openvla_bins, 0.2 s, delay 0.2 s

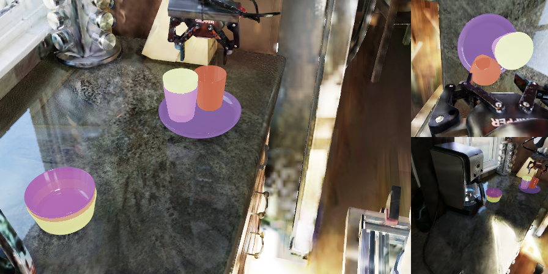R -4 -165 1118, -3 78 63, -99 -11 10, 88. Camera 883, 0 -79 -62

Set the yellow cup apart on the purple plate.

114 135 122 128 100 106 255
